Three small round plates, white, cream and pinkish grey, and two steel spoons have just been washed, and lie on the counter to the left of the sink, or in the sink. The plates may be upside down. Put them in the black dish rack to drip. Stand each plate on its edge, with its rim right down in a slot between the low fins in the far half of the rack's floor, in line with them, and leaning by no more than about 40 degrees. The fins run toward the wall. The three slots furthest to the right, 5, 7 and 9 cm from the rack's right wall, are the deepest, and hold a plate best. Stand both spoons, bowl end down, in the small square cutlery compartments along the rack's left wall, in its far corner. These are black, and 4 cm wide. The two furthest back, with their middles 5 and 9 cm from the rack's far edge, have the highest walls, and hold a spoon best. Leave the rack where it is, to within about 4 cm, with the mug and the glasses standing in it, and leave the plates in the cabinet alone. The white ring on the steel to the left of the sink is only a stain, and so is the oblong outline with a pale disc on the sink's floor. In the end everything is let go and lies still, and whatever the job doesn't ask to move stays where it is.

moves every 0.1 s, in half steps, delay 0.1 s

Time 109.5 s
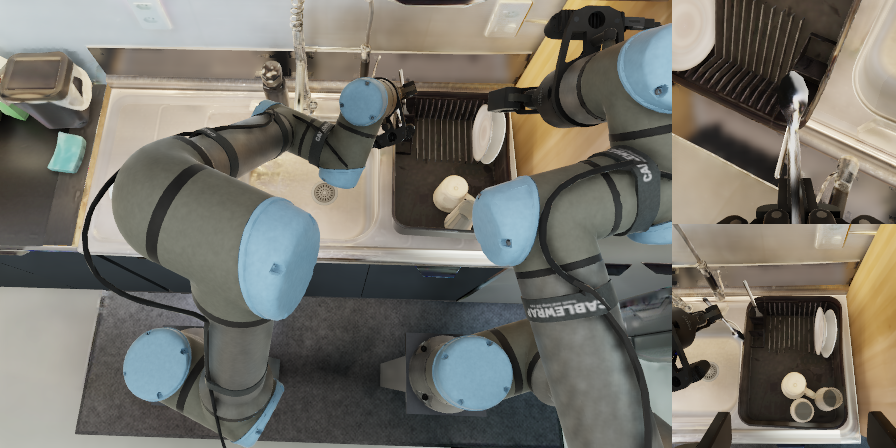C571 R572651347501589546600501497088 L532726401526581552410540483009

L546554583532516533491
L559572594539518542491
L557574578537516540491
L540554550524510529491
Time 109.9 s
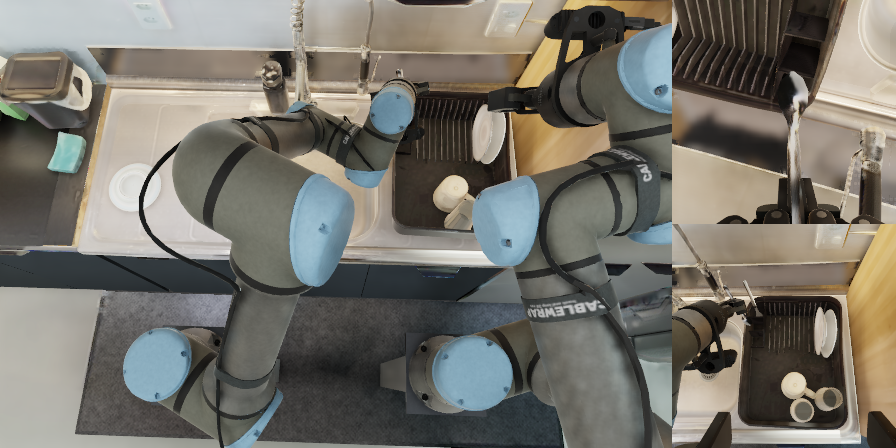C571 R572651347501589546600501497088 L540736414515574565403523497009

L519528522512504515491
L505506505
hold
hold
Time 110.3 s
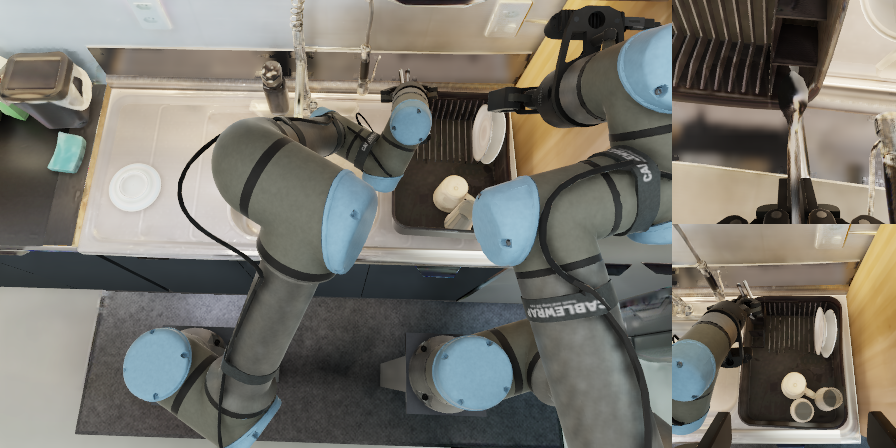C571 R572651347501589546600501497088 L544741419510570571401513501009

hold
L500512500
L500524498
L500532496
L497534494
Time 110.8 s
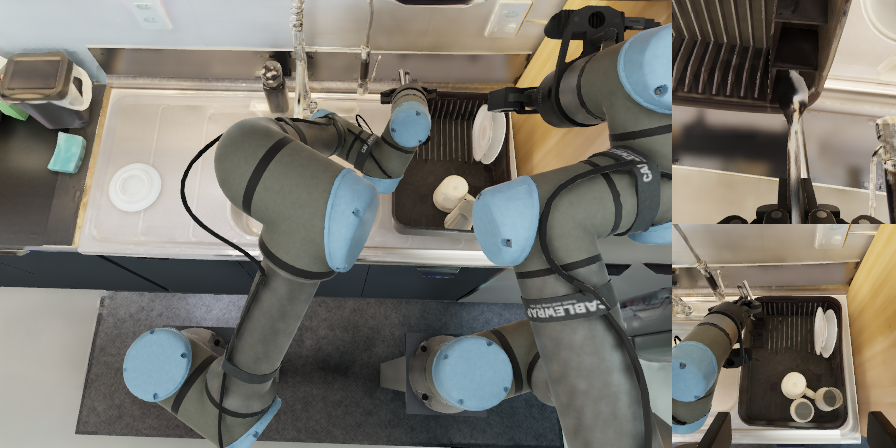C571 R572651347501589546600501497088 L544743419510570571401513501009

L497528494
L498528496
L500528498
L500534498
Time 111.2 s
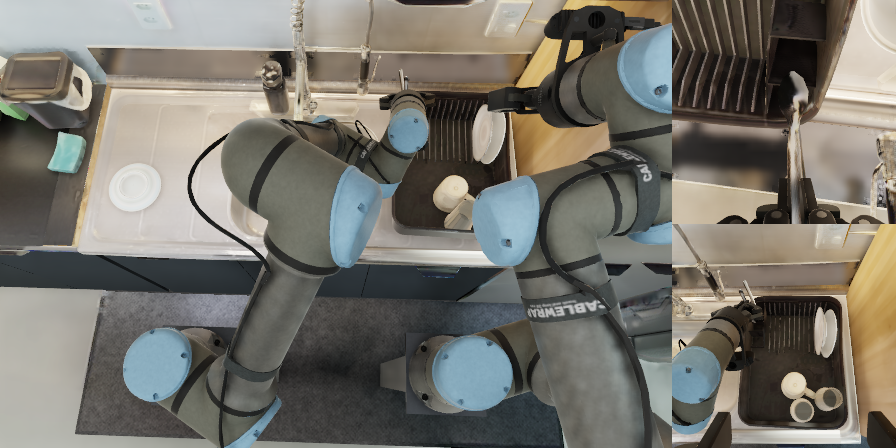C571 R572651347501589546600501497088 L544748418510570571401513501009

L502530498
L500526498
L500522498
L500520500
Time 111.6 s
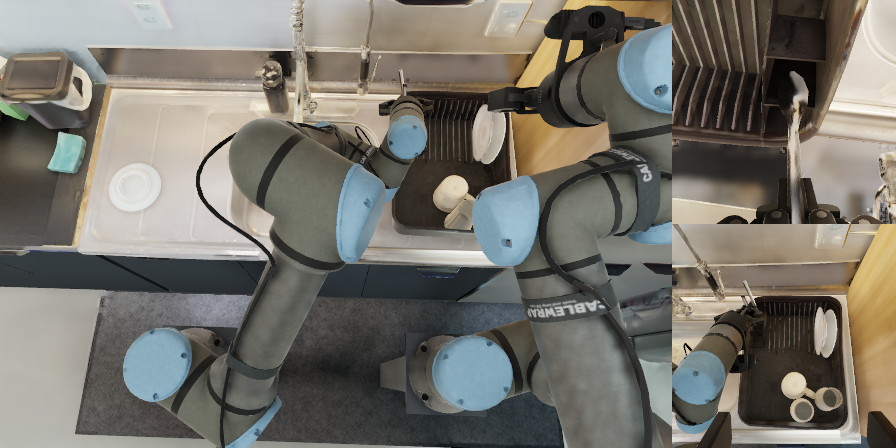C571 R572651347501589546600501497088 L544754418510570571401513501009

L500520500
L500514500
L500512498
L500512500
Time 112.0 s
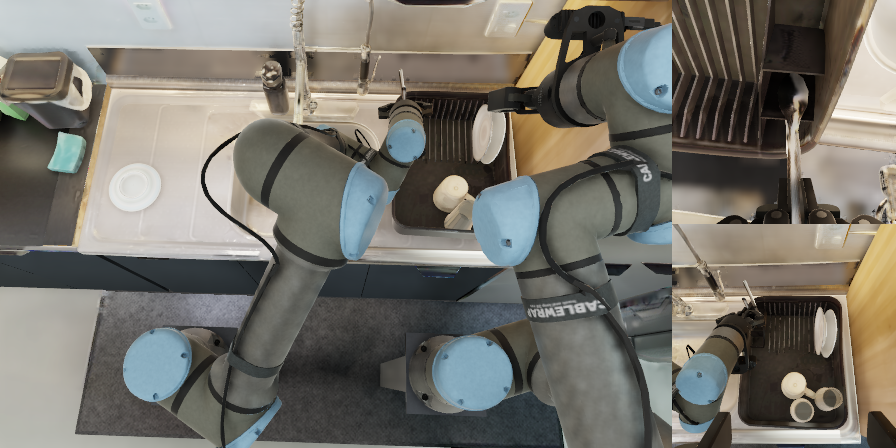C571 R572651347501589546600501497088 L544757417510570571401513501009

L500514500
L500512500
L500510500
L500510500
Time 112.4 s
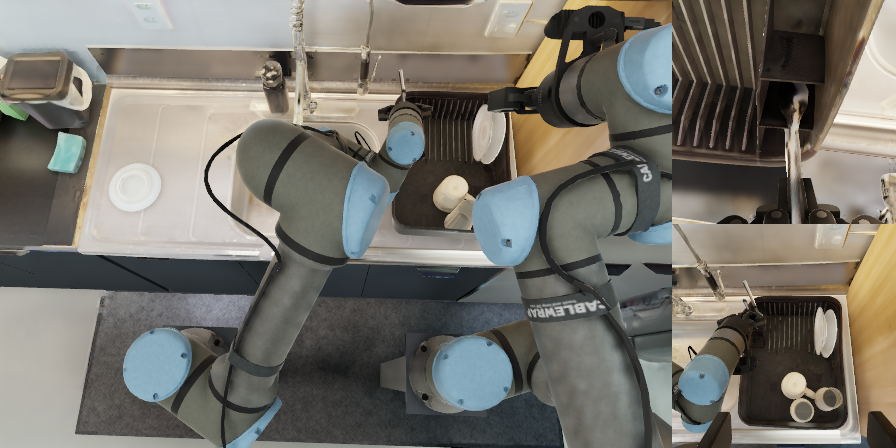C571 R572651347501589546600501497088 L544759417510570571401513501009

L502508500
L502508500
L500506500
L500506500
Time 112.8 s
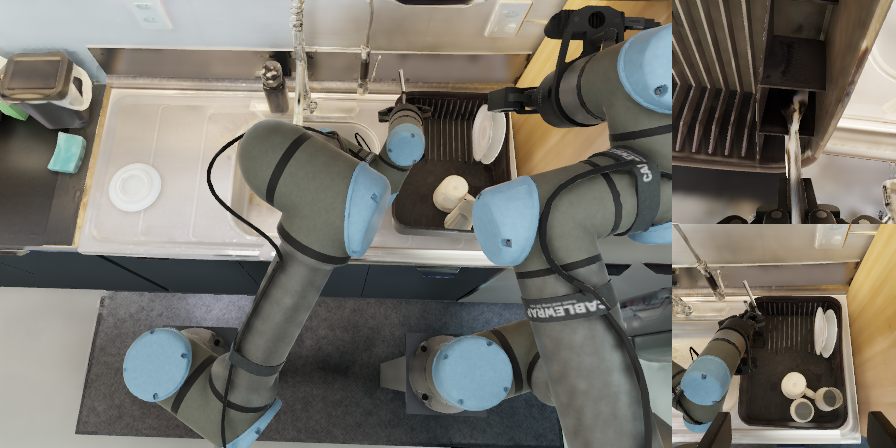C571 R572651347501589546600501497088 L544761417510570571401513501009

L500506500
L500506500
L500506500
L500504500
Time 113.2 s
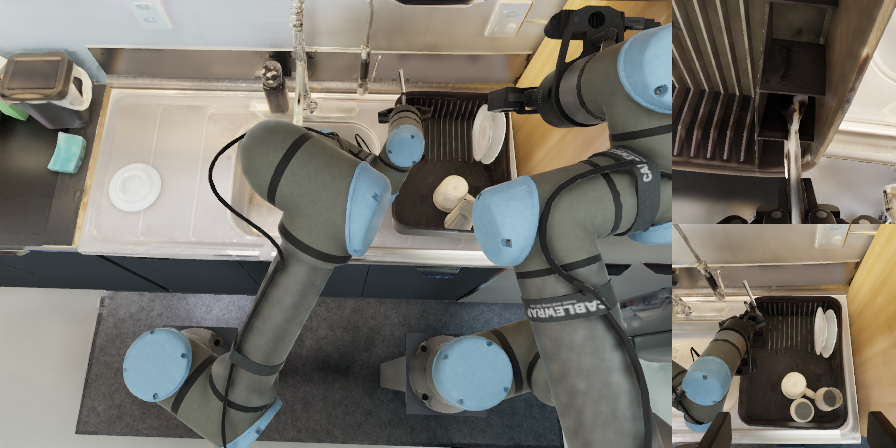C571 R572651347501589546600501497088 L544762417510570571401513501009

L500506500
L500504500
L500506500
L500506500
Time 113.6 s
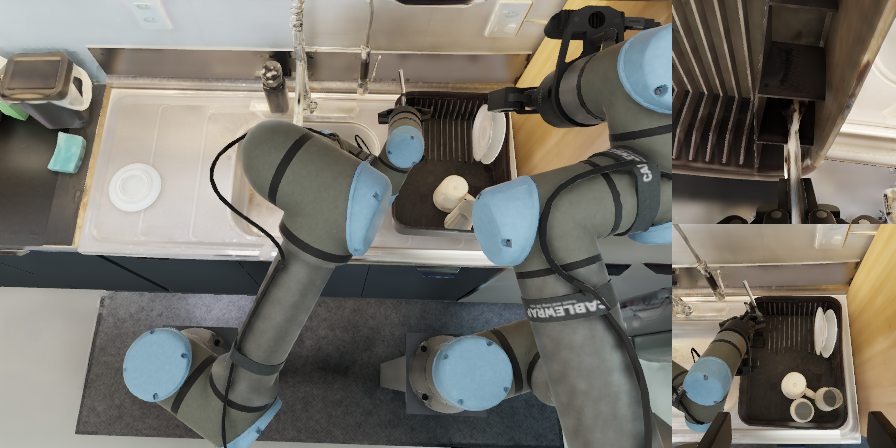C571 R572651347501589546600501497088 L544763417510570571401513501009

L500506500
hold
hold
hold
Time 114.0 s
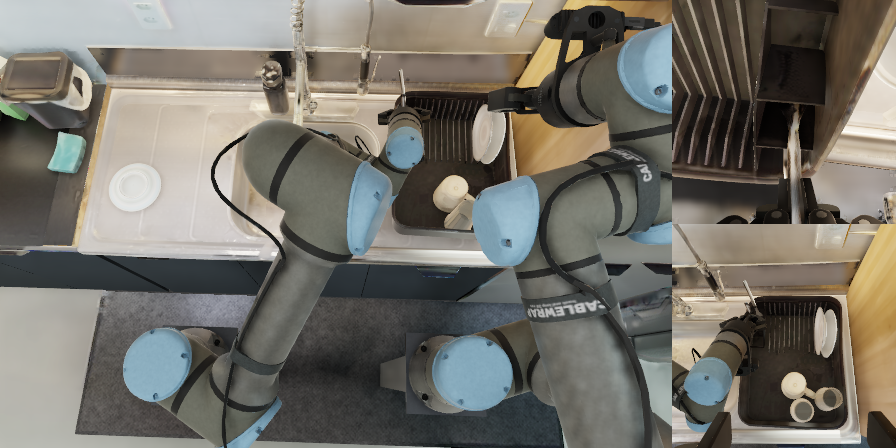C571 R572651347501589546600501497088 L544763417510570571401513501009

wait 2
L500500500500500500515
L500500500500500500515
L500500500500500500515
L500500500500500500507
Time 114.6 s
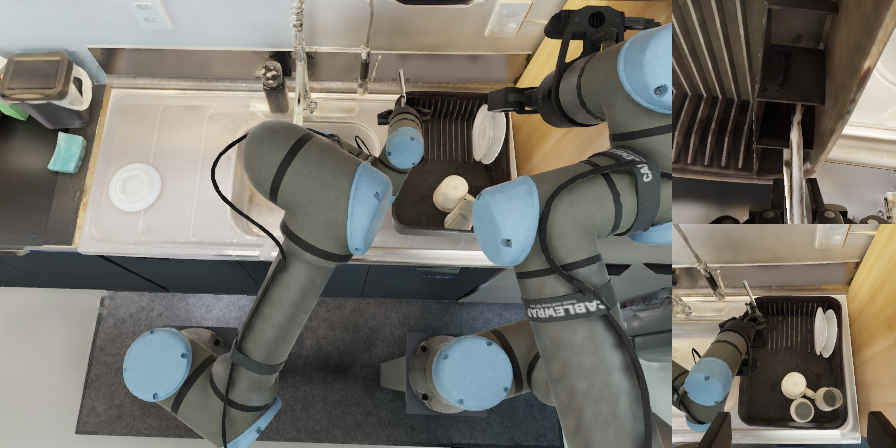C571 R572651347501589546600501497088 L544763417510570571401513501020

hold
hold
hold
hold
